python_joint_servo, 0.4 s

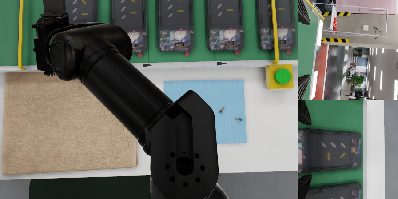R joints -73 -8 88 -51 -120 30 -52, 616 -15 44, 44 1 -90, 0 -100 -1, 94. L joints 21 19 8 -112 25 -2 5, 497 362 165, 100 9 -4, 9 -99 8, 94. Camera 341 -201 840, 12 2 -99, -2 -100 -3
right.servo_j([-1.279, -0.142, 1.529, -0.892, -2.097, 0.532, -0.905])
right.gripper.move(0.094)
left.servo_j([0.373, 0.338, 0.132, -1.949, 0.428, -0.043, 0.093])
left.gripper.move(0.094)

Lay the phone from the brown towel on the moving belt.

right.servo_j([-1.279, -0.171, 1.518, -0.953, -2.108, 0.522, -0.945])
right.gripper.move(0.095)
left.gripper.move(0.095)
